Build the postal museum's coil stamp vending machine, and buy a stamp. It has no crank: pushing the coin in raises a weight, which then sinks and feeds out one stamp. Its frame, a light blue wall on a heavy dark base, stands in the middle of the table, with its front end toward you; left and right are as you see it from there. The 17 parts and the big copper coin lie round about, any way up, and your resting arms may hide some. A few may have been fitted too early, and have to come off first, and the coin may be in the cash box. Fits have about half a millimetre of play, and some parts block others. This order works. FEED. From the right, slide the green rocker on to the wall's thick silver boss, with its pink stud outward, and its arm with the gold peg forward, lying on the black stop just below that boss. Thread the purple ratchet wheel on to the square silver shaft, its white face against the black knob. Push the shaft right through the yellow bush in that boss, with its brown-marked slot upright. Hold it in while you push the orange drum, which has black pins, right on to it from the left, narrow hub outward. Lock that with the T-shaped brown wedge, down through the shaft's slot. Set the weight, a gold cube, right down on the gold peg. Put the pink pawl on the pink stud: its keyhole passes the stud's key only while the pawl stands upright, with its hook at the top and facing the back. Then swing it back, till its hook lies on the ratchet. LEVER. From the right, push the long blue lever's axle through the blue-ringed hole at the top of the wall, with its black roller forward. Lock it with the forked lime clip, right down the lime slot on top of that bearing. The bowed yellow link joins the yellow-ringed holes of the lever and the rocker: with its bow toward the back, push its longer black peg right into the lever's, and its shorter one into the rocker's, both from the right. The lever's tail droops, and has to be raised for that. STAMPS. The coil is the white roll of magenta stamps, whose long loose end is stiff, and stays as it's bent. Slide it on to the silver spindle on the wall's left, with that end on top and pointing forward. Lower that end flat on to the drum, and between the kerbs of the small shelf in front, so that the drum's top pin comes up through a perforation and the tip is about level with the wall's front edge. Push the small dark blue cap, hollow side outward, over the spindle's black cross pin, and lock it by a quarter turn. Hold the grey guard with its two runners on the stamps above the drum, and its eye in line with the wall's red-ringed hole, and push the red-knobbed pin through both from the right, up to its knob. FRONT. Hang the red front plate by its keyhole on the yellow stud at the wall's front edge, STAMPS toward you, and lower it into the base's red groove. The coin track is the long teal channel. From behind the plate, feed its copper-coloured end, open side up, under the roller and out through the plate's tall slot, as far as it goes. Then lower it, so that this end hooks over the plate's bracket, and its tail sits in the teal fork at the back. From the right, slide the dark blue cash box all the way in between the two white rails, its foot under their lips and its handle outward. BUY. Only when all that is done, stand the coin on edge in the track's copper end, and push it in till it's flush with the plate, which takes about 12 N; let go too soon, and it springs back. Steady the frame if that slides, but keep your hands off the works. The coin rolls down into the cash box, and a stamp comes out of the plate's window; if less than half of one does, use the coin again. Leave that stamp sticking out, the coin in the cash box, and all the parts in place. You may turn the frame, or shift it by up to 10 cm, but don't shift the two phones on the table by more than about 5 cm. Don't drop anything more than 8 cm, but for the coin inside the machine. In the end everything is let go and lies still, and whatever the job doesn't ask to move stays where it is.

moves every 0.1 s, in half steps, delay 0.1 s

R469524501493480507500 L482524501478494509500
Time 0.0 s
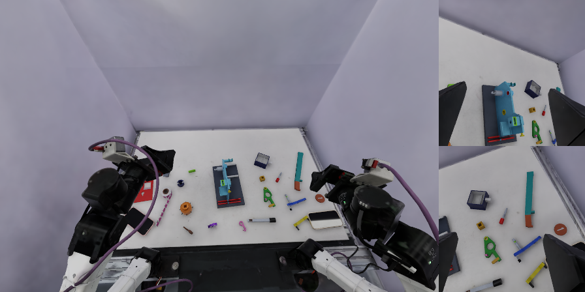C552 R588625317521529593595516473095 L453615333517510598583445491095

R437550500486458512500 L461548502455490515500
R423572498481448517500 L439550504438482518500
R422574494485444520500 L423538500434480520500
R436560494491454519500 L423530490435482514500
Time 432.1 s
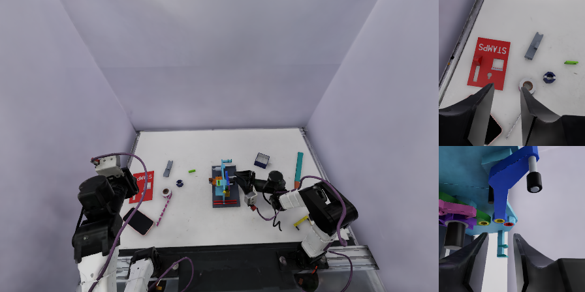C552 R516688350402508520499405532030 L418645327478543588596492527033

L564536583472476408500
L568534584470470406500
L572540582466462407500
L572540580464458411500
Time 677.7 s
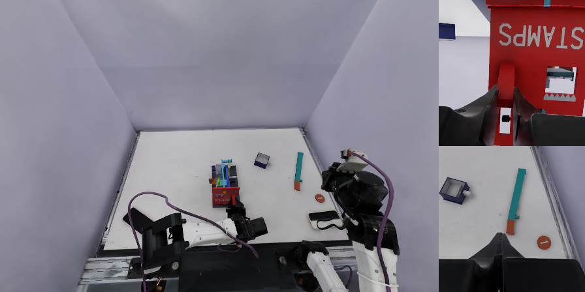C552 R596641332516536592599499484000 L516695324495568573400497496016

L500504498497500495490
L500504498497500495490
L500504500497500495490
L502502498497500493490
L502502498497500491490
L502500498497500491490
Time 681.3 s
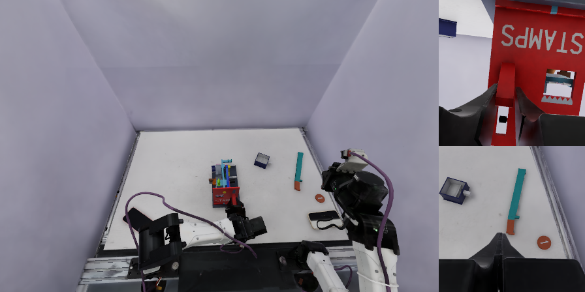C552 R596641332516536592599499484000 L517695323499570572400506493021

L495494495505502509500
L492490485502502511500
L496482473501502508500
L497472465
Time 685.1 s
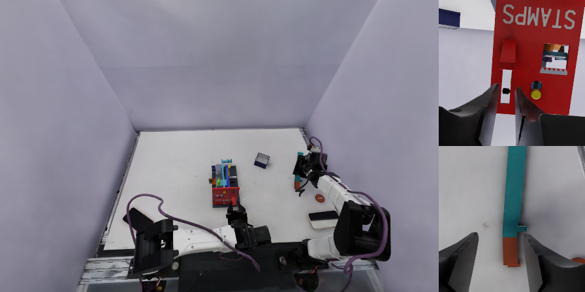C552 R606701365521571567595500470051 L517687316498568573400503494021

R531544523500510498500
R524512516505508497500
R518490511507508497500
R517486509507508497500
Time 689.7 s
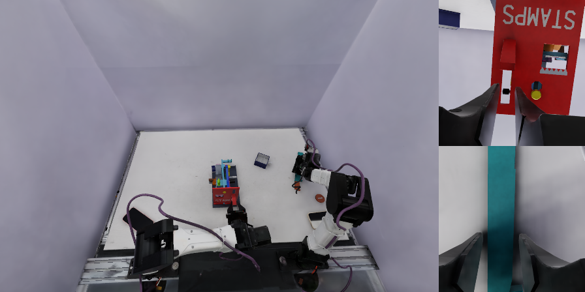C552 R614718378525570566594499465042 L517687316498568573400503494021

R498500500500502500491
R498500498500502502491
R500500498500502502491
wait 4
R499488492496500501490 L502492488494498501500
R496478487491500503490 L502482476488496502500
R486452496499500508490 L520460487475488490508
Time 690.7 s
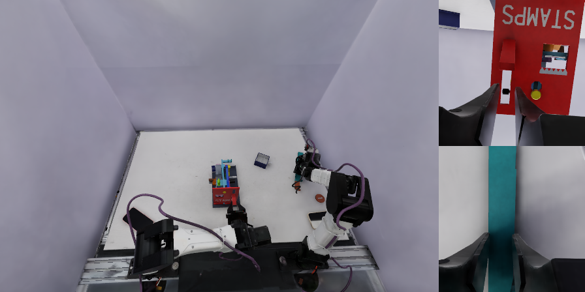C552 R614718378525571566594500465026 L517687316497568573400502494021

R475426504506500513490 L537446496463480478508
R436414518519500531490 L554422519452472460514
R402406533533498548490 L555410537443464448509
R359416532536496568490 L541406547440464444514
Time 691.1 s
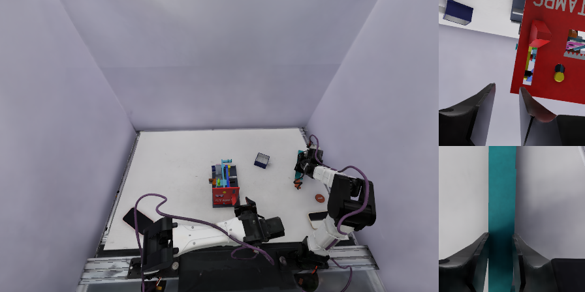C552 R612711379521571567593507463026 L526675318503577564402515486033

R324426524535490583490 L530408541440466442509
R305428515534488591490 L516426529438474442514
R300428506533486594490 L509440522435476439509
R305422505531484596490 L499458530432478434514
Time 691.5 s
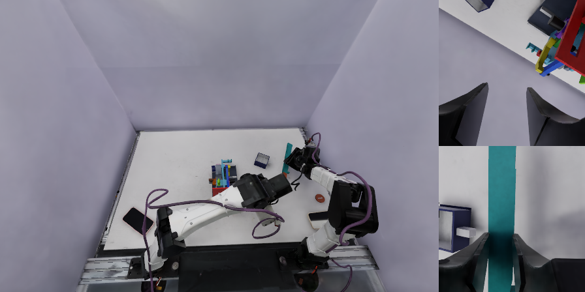C552 R591702383496564577584544468026 L532658330519586548415539464049

R307412505533484596490 L495464542431478428509
R310408500533480596490 L485486554432480430506
R309406492533478596490 L482500562436480431500
R317412477530474594490 L478524559440484432500
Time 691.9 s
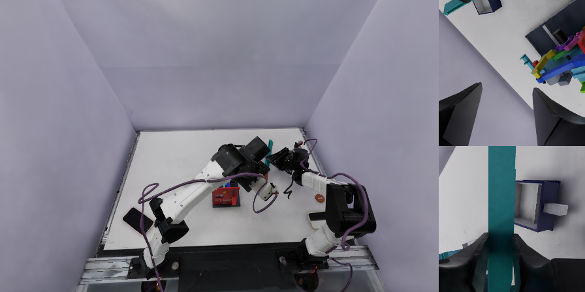C552 R564695383467547582558578479026 L526653342539588529436548440060

R327422464526472591490 L477538555442486432500
R339436442517470584490 L459544540448486433500
R348440427514468579490 L450522533456484430500
R366454424510474562490 L447506514469484438500
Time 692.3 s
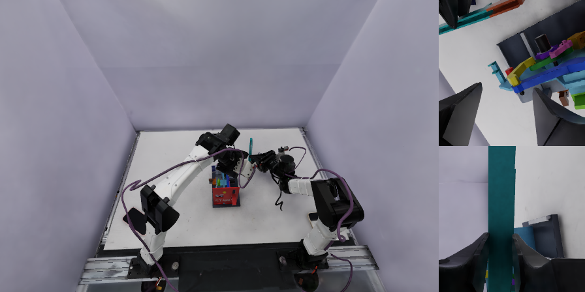C552 R539689379444523579524596489026 L514669354551586510455535418060

R382472428507480546490 L453494505476486446500
R407486438505486529490 L488474496489494456500
R423492449505490517490 L516460490496500463500
R456492469506496511490 L532450489501504470500
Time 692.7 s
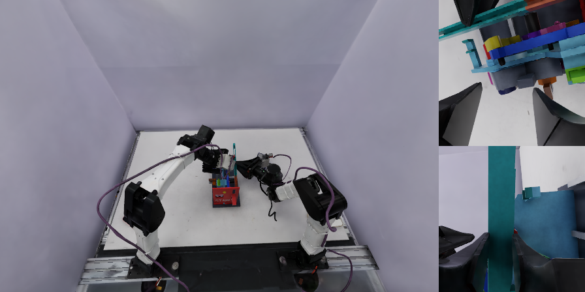C552 R519688369431511571505599490026 L501677357561579505471529409060

R480494483505500507490 L533450485502506474500
R498494489506504503490 L527452482502506478500
R499494492506502503490 L525452482502506478500
R500496490 L521458483501504482500
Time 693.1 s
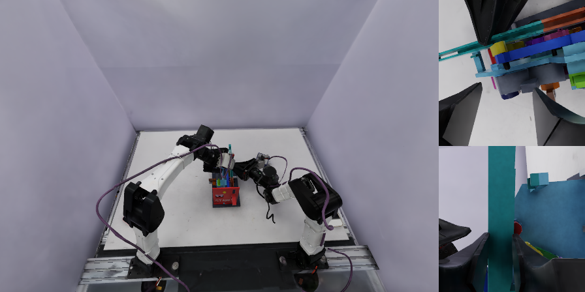C552 R516687367430508570502600490026 L503675357565576506472531409060

R498496488 L518470487500504486500
R498500488 L514490490497504491500
R497502491 L509506493
R497500495 L503512496
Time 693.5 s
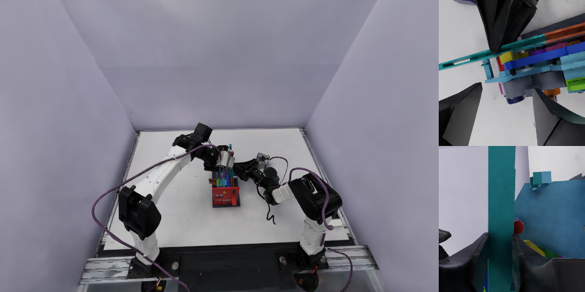C552 R516687366430506571501600492026 L505669356571570506473535410060

L500510498
L500510500
L500510502
L500510502
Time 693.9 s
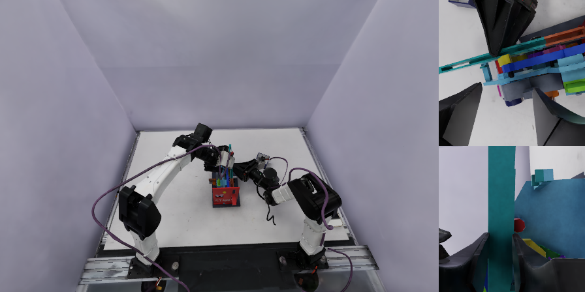C552 R516687366430505571501600493026 L505669355572570505473534410060

L498510502
L498510502
L498510502
L498508502
L498508502
L498506502
L498504502
hold
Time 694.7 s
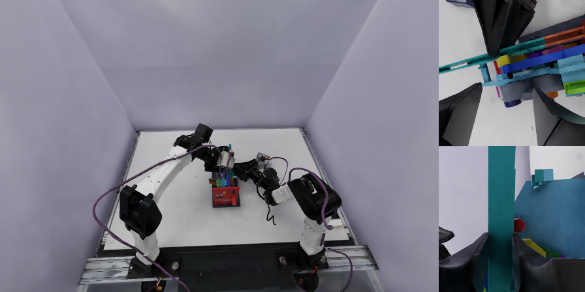C552 R516687366430505571501600493026 L505670356571570504473533410060

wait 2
R502504498
R504504499498498500490
R504504499500496500490
R505506497500494500490
R505506495500494500490
R503504492500492500490
R500502488500492500490
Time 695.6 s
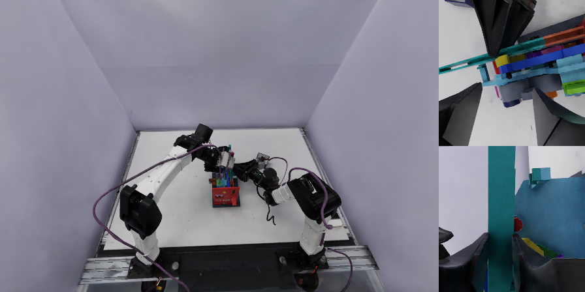C552 R515687366429506570501600492026 L505670355571570504473533409060

R499502484500492500490
R499502484500492500490
R500498488502494500490
R501494494
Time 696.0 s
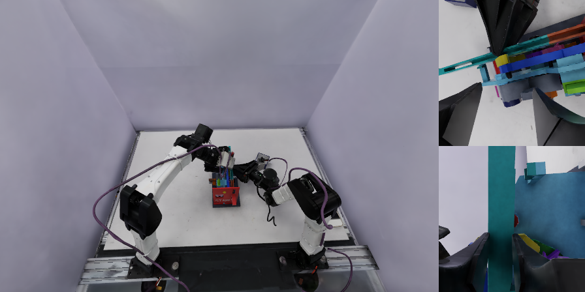C552 R515688364428507569501600491026 L505671355571570504473533410060

R501492496
R503492496
R502492498
R501492496
R499492496
R499492496
R499492496
R498494498
R498494498
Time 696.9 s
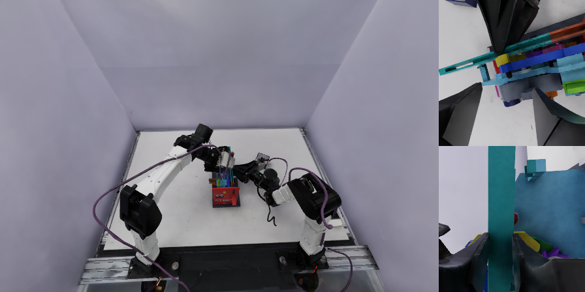C552 R515688364427507568501600491026 L505671355571571504473533410060

R498494498
R498496500
R500496500
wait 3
R504496501
R506494501
R506494501
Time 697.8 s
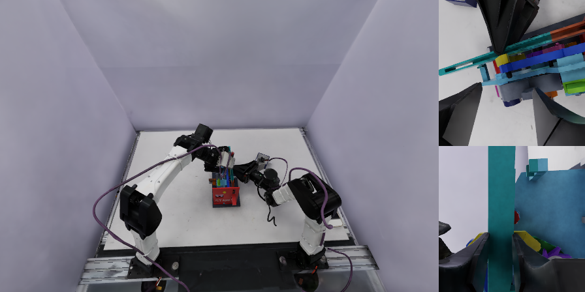C552 R515688364427506568501600492026 L505671355571571504473533410060

R504494501
R504496501
R504496501
R504496501
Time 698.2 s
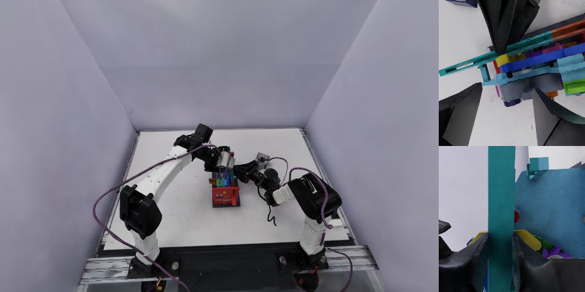C552 R516688363426506567501600492026 L505670356571571504473533410060

R504496503
R503498505
R503502505
R503504505
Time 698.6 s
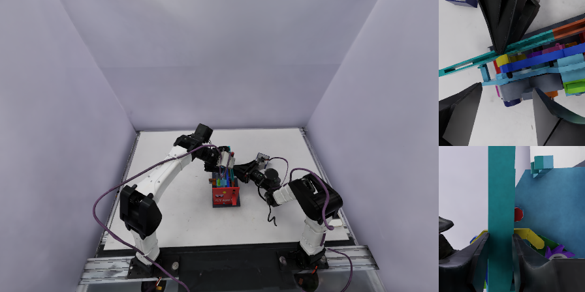C552 R516687363426505567501600493026 L505670356571571504473533410060

R503504505
R503504505
R503504505
R503504505
R502504502
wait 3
R498504498
R495502495
R495504495
R495502493
R497502493
R497502493
R497500493
R495500491
R496498489
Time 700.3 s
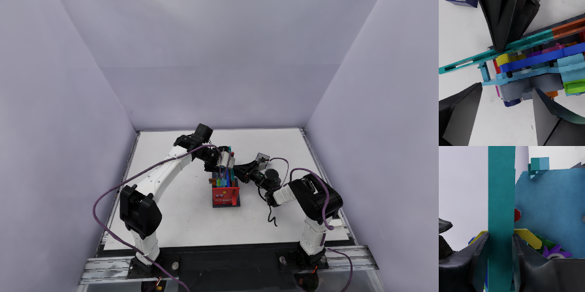C552 R516688363427506568501600492026 L505670356571571504473533410060

R496498489
R494496489
R492496489
R492494489
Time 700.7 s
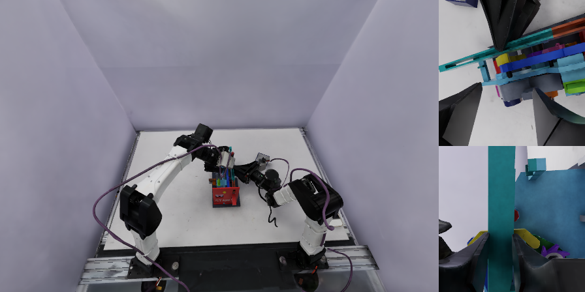C552 R517688363428507569501600492026 L505670356571571504473533410060

R492494489
R491494491
R491494491
R491496492
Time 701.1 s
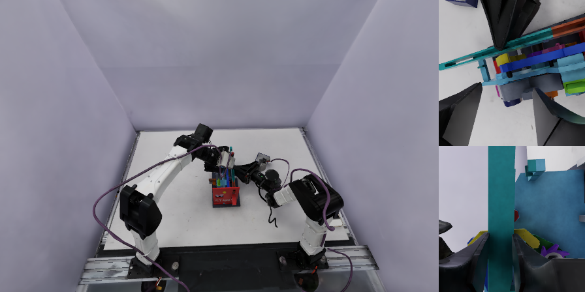C552 R517688363429507570501600492026 L505670356571571504473533410060

R491496492
R493496493
R498496498
hold
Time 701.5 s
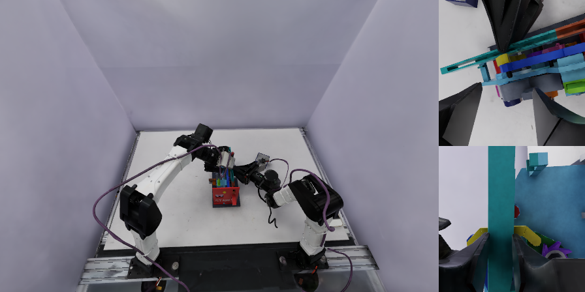C552 R516688362427507569501600492026 L505670356571571504473533410060

hold
R501498496
R501496492
R500496486
R502498488
R502498488
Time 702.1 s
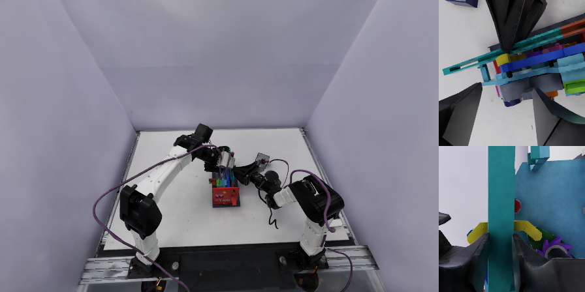C552 R516687360426506567501600492026 L505670356571571504473533410060

R502500488
R502500490
R502500490
R502502490
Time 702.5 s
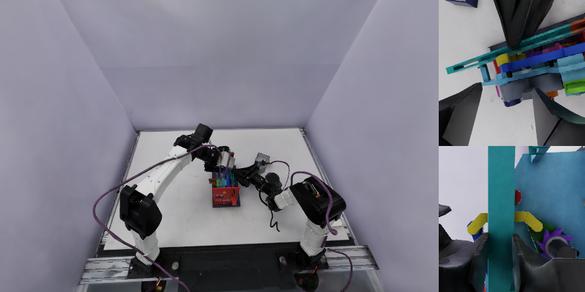C552 R516687358426506567501600493026 L505670356571571504473533410060

R502502490
R502500490
R502500488
R502500490
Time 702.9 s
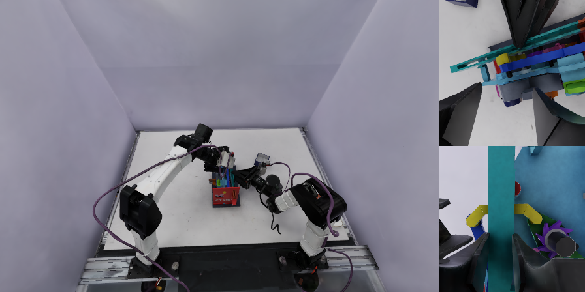C552 R516687355426506567501600493026 L505670356571571504473533410060

R502500490
R502500490
R502502490
R502502490
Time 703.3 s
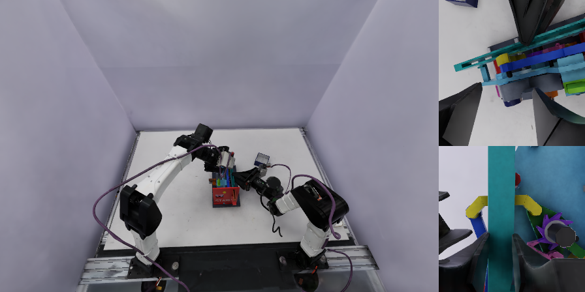C552 R516687353426506567502600493026 L505670356571571504473533410060

R502500488
R502500490
R502500490
R502500490
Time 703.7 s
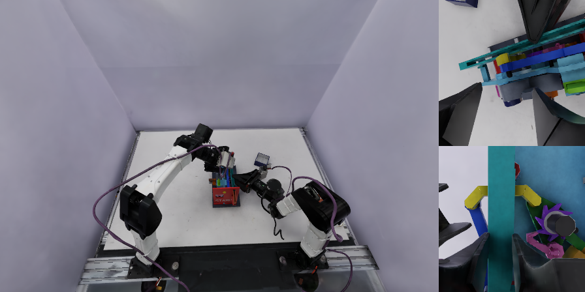C552 R516687350426506567502600493026 L505670356571571504473533410060

R501502492
R501502492
R501502494
R501502496
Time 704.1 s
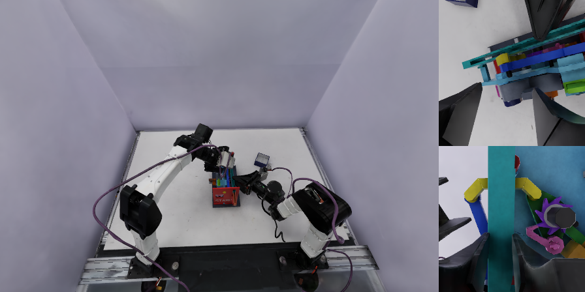C552 R516687348426506568502600493026 L505670356571571504473533410060

hold
hold
hold
hold
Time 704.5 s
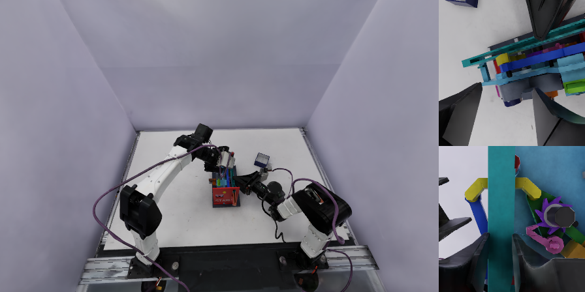C552 R517687348427506568502600493026 L505670356571571504473533410060

hold
hold
hold
hold
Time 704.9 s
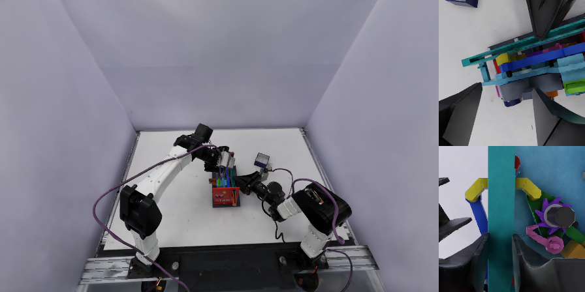C552 R517687348428505569501600493026 L505670356571571504473533410060

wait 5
R500506500498498502490
R500510500
R500512500
R500516500502498502490
R500516500
R500516500
R502516500
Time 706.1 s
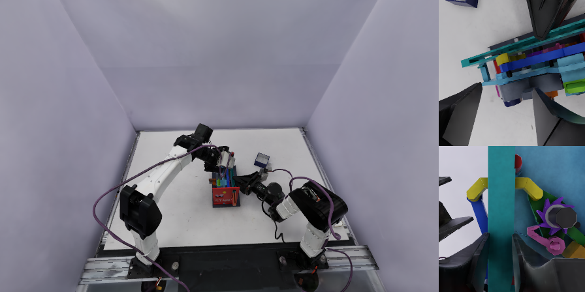C552 R517687348427503569499600495026 L505670356571571504473533410060

R502518500
R502518500
R502518500
R502518500
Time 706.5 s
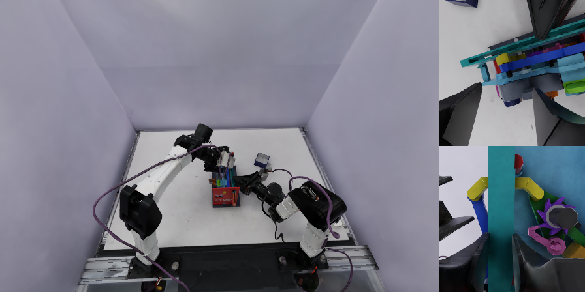C552 R517687348427502569498600496026 L505670356571571504473533410060

R502518500495498495490
R502518500495498495490
R502518500495498495490
R502518500495498495490
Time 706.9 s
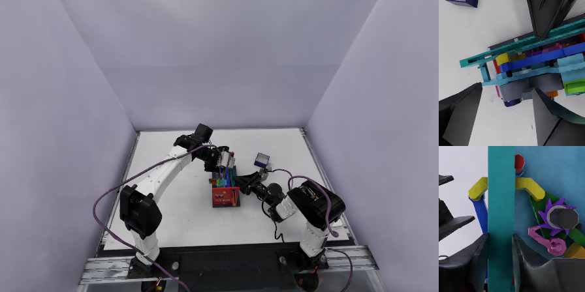C552 R516687348427501569498600496026 L505670356571571504473533410060

R500518500495498495490
R500518500493498493490
R502516502494500489490
R500518500494498489490
R498518498494498487490
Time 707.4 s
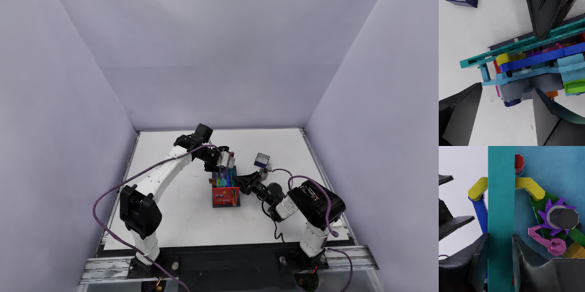C552 R516687348427502568498600496026 L505670356571571504473533410060

R498516498496500489490
R498508498499500494490
hold
R498496498
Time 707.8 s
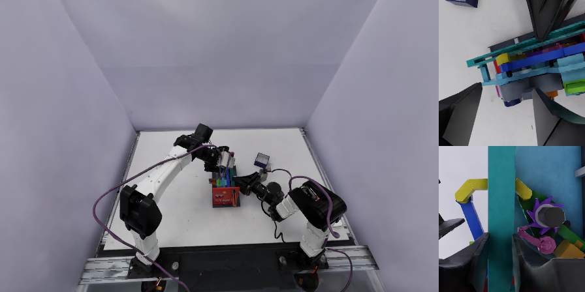C552 R516690348427507568501600492026 L505670356571571504473533410060

R498496498
R498496498
R498496498
R498496498
R498496498
R498496498
R500496500
R502498502504500499490
R502500502
R502502502502500498490
R502504502
R502504502500500500490
R502504502
R502504502
R502504502
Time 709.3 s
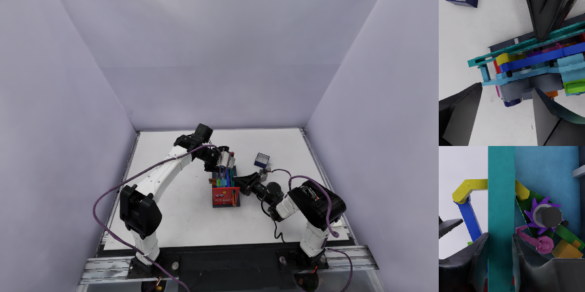C552 R516690348427507568502600491026 L505670356571571504473533410060

hold
hold
hold
hold
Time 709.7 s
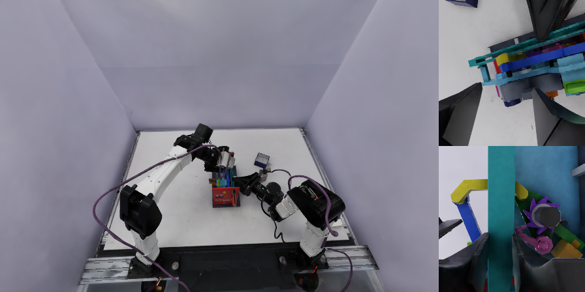C552 R516691348427507568501600490026 L505670356571571504473533410060

R502500502500500498490
R502500500500500500490
R500500500500500500524
R500500500500500500524
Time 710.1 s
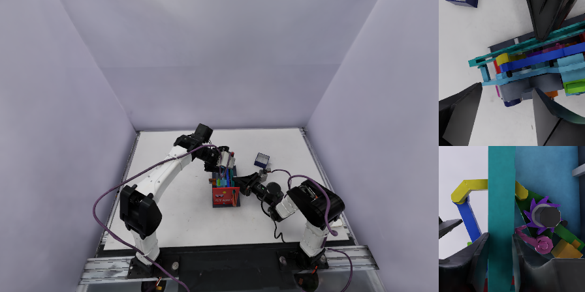C552 R516691348426507567501600491027 L505670356571571504473533410060

R502498502500502500520
R506490511502508502500
R508486513501510504500
R508486513501510504500
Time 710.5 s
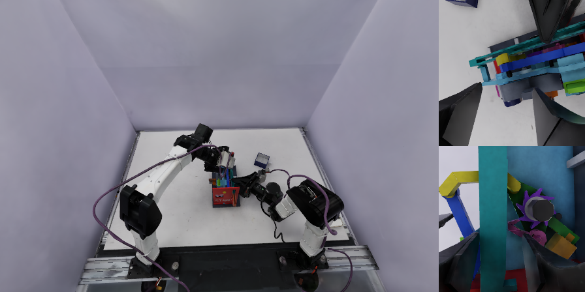C552 R516693347424509564503599489049 L505670356571571504473533410060

R506486513501508504500
R506486511501508504500
R503486507501506504500
R509484493503502505500
